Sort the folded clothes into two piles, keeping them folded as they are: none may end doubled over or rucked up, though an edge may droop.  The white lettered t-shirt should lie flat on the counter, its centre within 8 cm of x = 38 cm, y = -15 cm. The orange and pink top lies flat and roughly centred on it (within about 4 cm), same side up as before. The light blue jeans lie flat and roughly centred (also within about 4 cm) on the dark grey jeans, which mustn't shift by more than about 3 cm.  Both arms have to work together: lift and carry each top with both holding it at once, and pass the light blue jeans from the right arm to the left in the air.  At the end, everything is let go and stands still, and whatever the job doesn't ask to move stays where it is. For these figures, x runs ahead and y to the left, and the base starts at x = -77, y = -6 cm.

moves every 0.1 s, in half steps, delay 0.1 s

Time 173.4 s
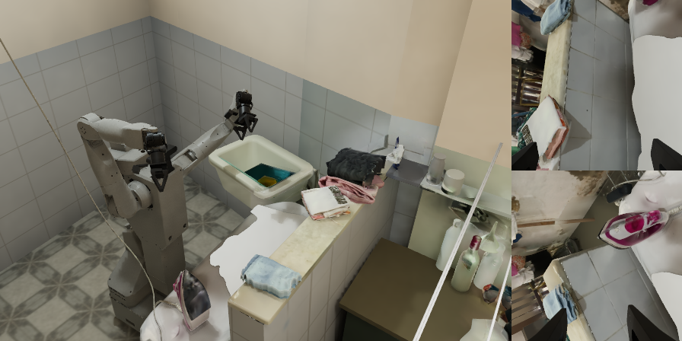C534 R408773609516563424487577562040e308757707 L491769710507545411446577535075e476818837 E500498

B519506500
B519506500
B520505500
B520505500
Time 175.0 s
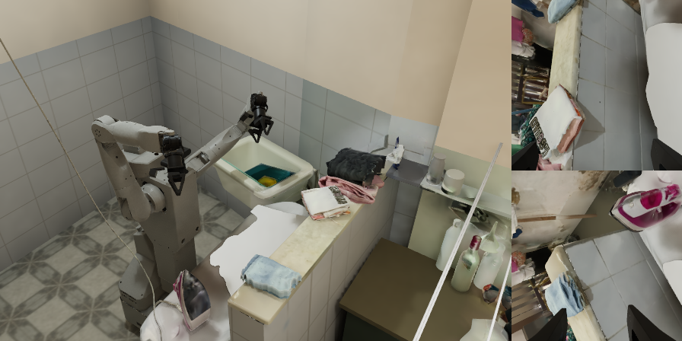C534 R426773603516563424487577562040e327757701 L510769704507545411446577535075e495818831 E500498

B519505500
B519505500
B519506500
B520506500
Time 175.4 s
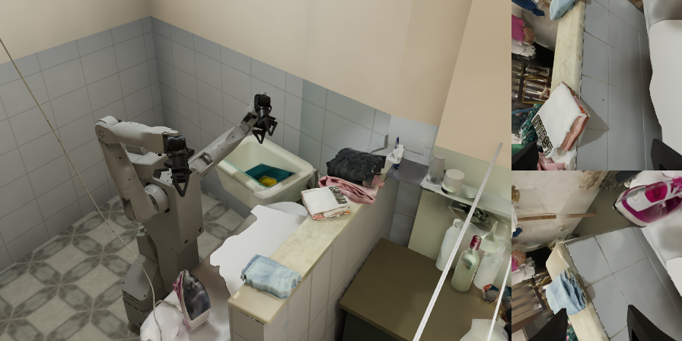C534 R431773602516563424487577562040e331757699 L514769702507545411446577535075e499818829 E500498

B520506499
B520506500
B519505500
B519505499
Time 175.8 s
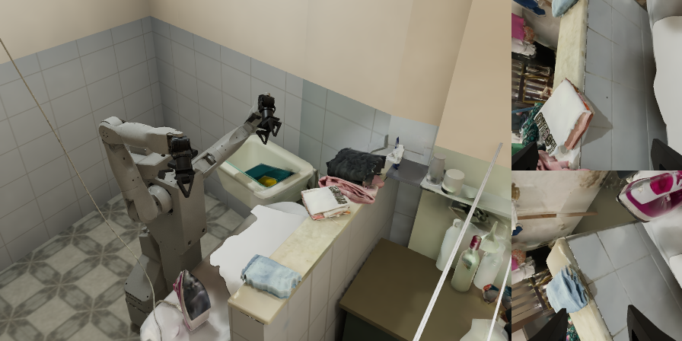C534 R436773600516563424487577562040e336757698 L519769700507545411447577535075e504818828 E500498

B519505499
B519506500
B519506500
B520506500
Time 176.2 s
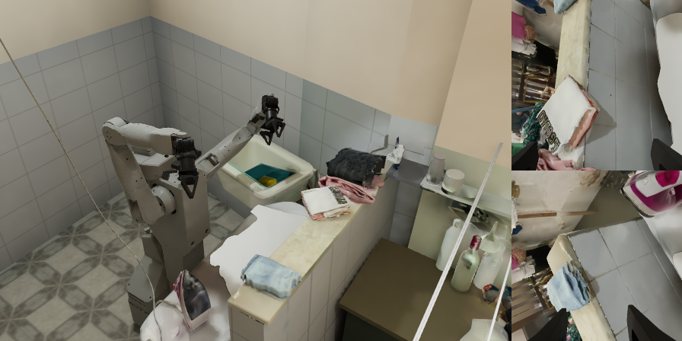C534 R439773599516563424487577562040e340757697 L523769699507545411447577535075e508818826 E500498

B520506500
B520505500
B519505499
B519505499
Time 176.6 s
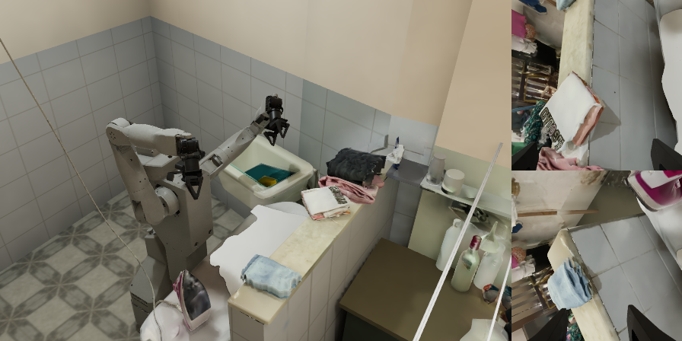C534 R445773597516563424487577562040e345757695 L528769697507545411447577535075e513818824 E500498

B519506500
B519506500
B519506500
B519506499
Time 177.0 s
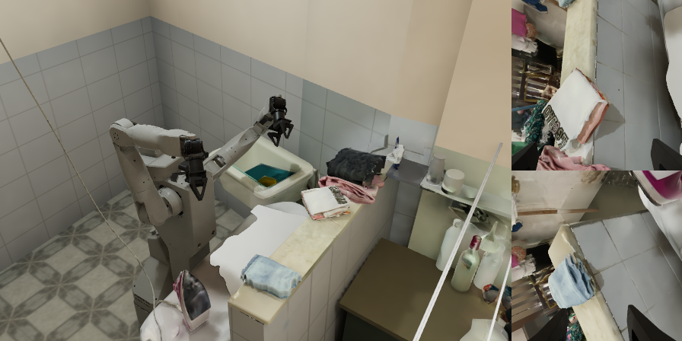C534 R449773595516563424487577562040e349757693 L532769696507545411447577535075e518818823 E500498

B519505499
B520505500
B520505500
B520506500
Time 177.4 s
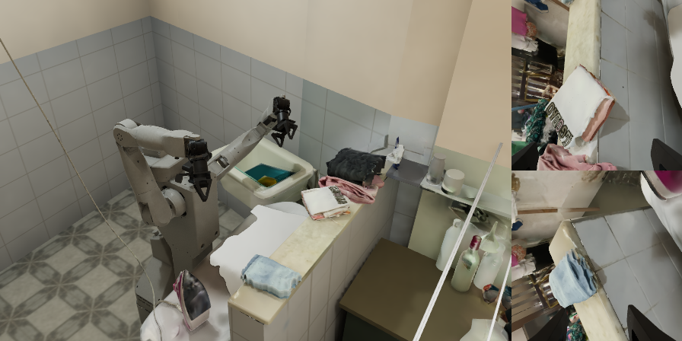C534 R453773594516563424487577562040e354757692 L537769694507545411447577535075e523818821 E500498

B519506500
B519506499
B519506499
B519505500
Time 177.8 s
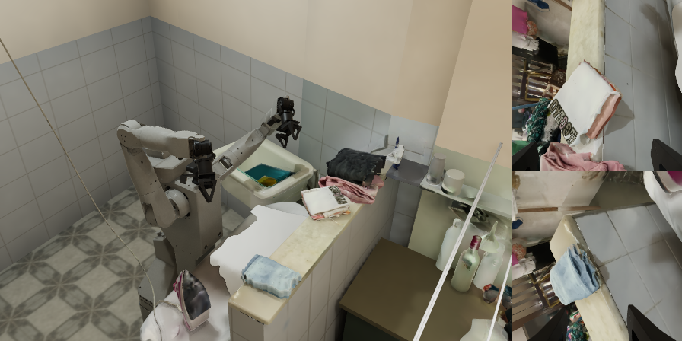C534 R458773592516563424487577562040e358757690 L541769692506545411447577535075e527818819 E500498

B520505500
B520505500
B519506500
B519506500
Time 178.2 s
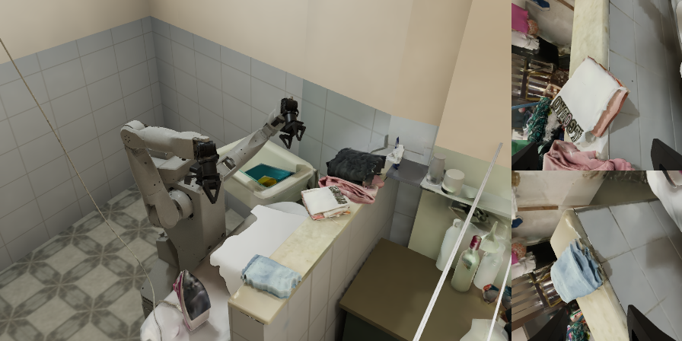C534 R462773590516563424487577562040e363757689 L546769691506545411447577535075e532818818 E500498

B519506499
B515504499
B510503500
B505502500
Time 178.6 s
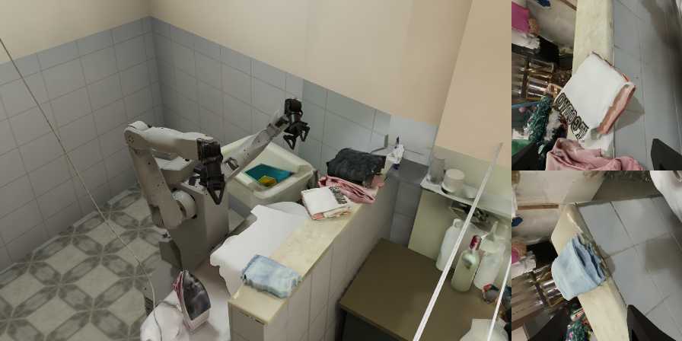C534 R467774589516563424487577562040e367757687 L550769689506545411447577535075e536818816 E500498

hold
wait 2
R502506492501494502500
R506508484503490501500
R511516463504480499500
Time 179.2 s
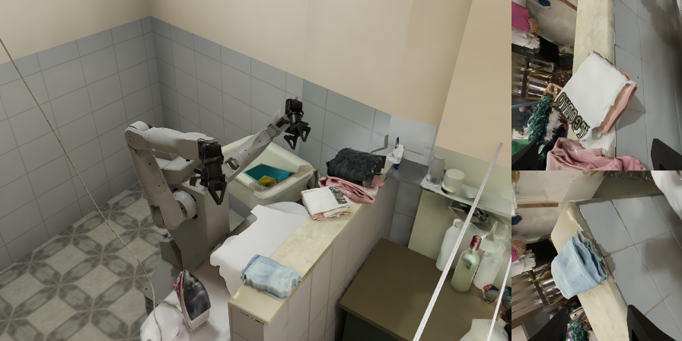C534 R468774588517564425486577562040e367757686 L551769689506545411447577535075e537818816 E500498

R516522446504472499500e483500439
R518528430507466500500e480502424
R518528427507466500500
R522530429507464500500
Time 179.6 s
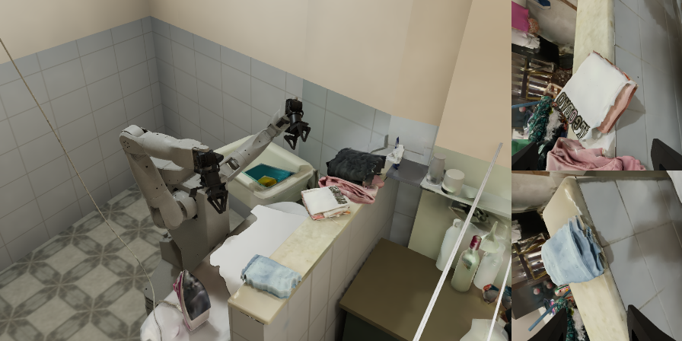C534 R471778579531566432472575560040e364757675 L551769689506545411447577535075e537818816 E500498

R521532428506464498500
R512524453504478499500e496506452
R513530458504480499500e503506457
R517532454503474501500
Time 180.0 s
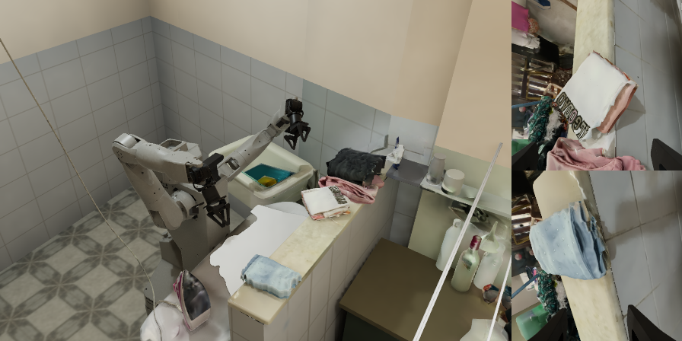C534 R474784567545569443460573556040e361758659 L551769689506545411447577535075e537818816 E500498

R516524460502478499500
R507540447506480498500
R512542451506476501500e508512444
R517536457504476499500e513508455
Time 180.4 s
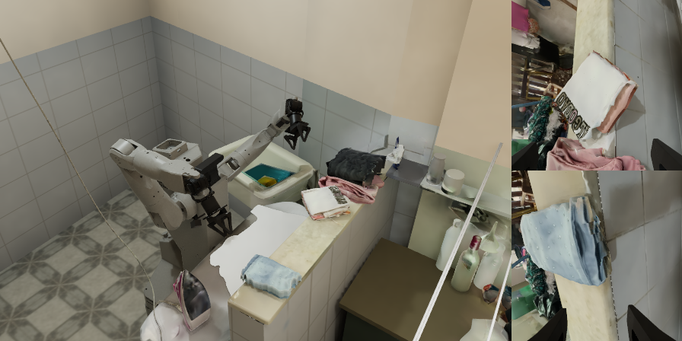C534 R478788560554569452451572550040e361760650 L551769689506545411447577535075e537818816 E500498

R510534457503484501500
R510526469503486501500
R508520473502486499500
R505518475502490499500
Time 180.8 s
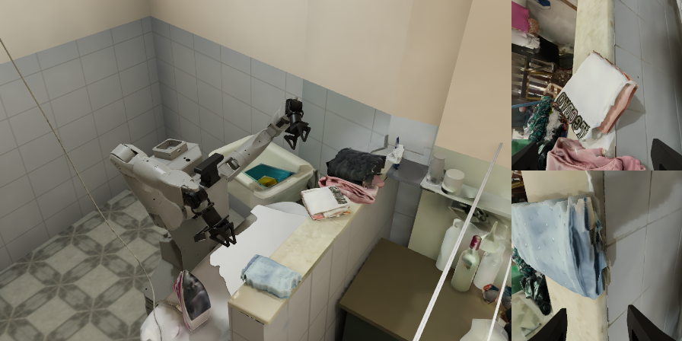C534 R480794553559570460445571544040e363761642 L551769689506545411447577535075e537818816 E500498

R504518481503492501500e515500490
R503514483501494502500e521496498
R503510483500494500500
R507508488500492500500
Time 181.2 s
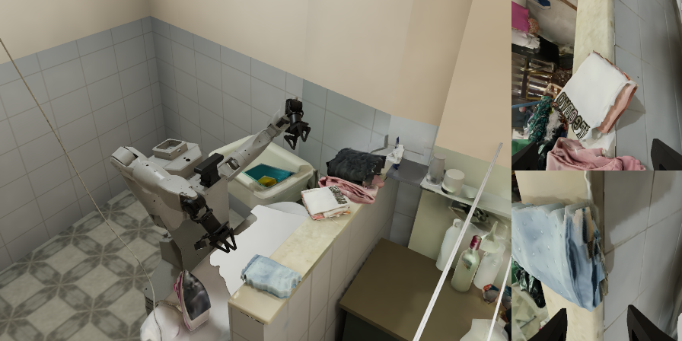C534 R481797550561571465443570543040e364762638 L551769689506545411447577535075e537818816 E500498

R503510486500494500500e513500494
R503512486e516498499
R500510490
R501502497
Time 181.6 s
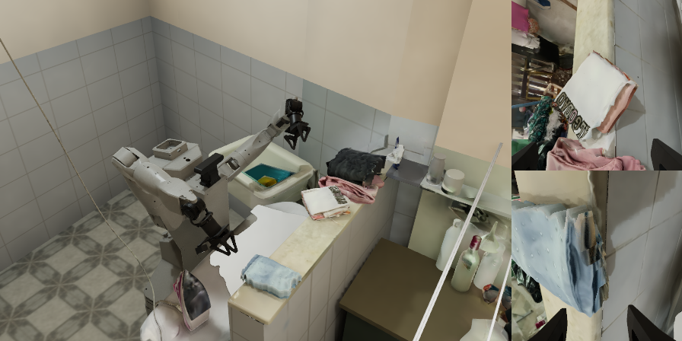C534 R481799548562571467441570541040e366762637 L551769689506545411447577535075e537818816 E500498

hold
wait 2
R512508492
R523514487
R539530479
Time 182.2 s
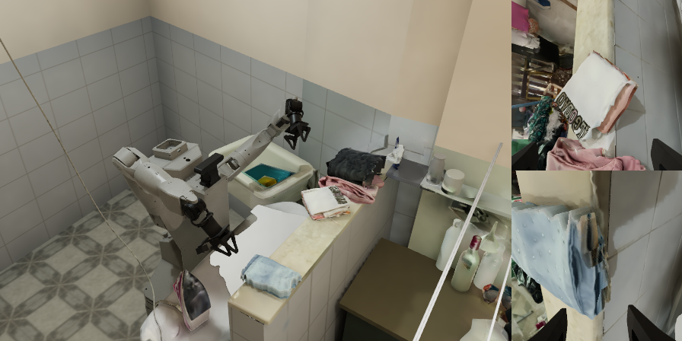C534 R482799547563571467442571540040e367762636 L551769689506545411447577535075e537818816 E500498

R545538477
R537534480e544496487
R528528484e539496493
R523520484
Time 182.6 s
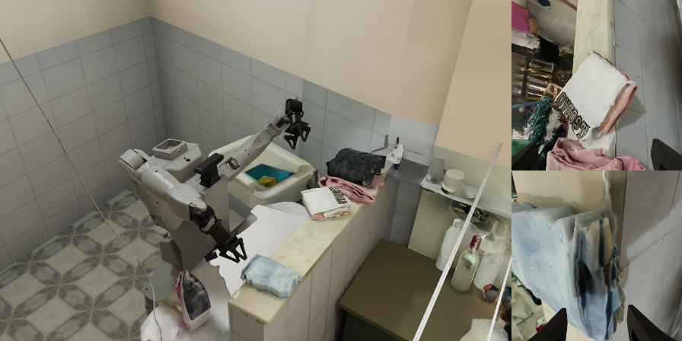C534 R490804543563571468442570541040e374761632 L551769689506545411447577535075e537818816 E500498

R520514484
R517512489
R513516491
R512514492
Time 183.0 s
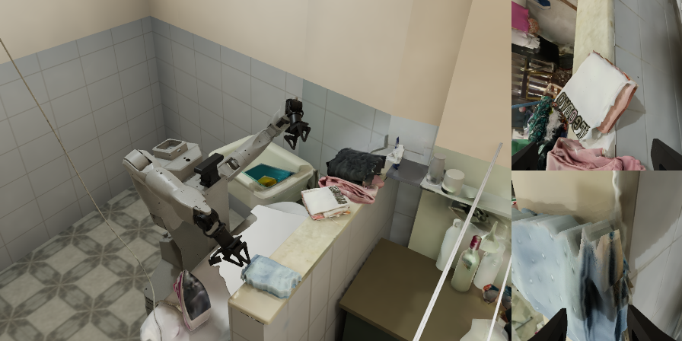C534 R493806541562571467441570540040e378761631 L551769689506545411447577535075e537818816 E500498

R512512492
R512512492e520500501
R508510494e518498505
R505512497
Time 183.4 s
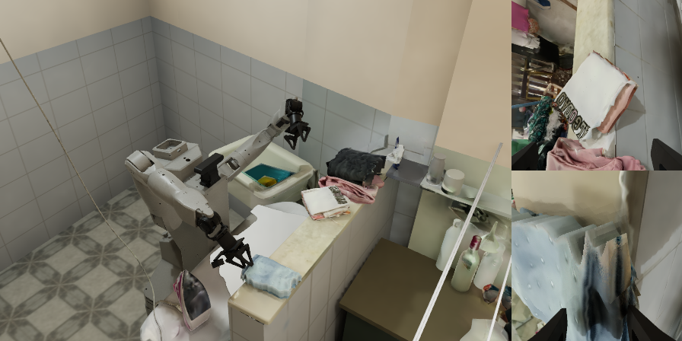C534 R496808539563571467442570540040e381761630 L551769689506545411447577535075e537818816 E500498

R503510498
R501508497
R499506498
R499506498
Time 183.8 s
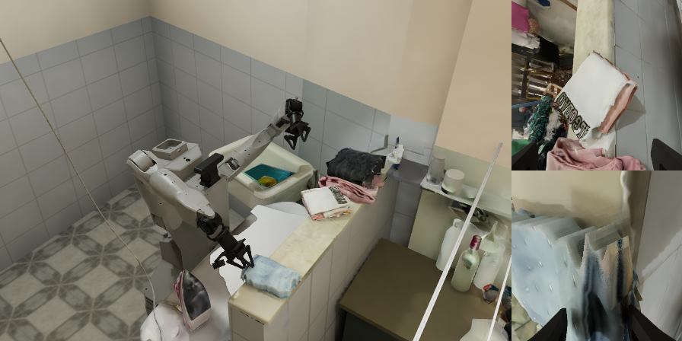C534 R496808539563571467441570540040e382761630 L551769689506545411447577535075e537818816 E500498

R499506498
R499504498
R499504498
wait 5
R500504500499500498460
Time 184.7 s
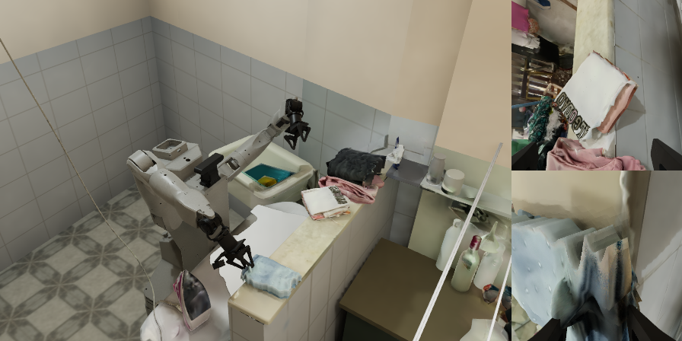C534 R496809539563571467441570540040e382761630 L551769689506545411447577535075e537818816 E500498

R502504499499500498460
R503502498499500498473
R503504501500500500487
R503504501500500500487
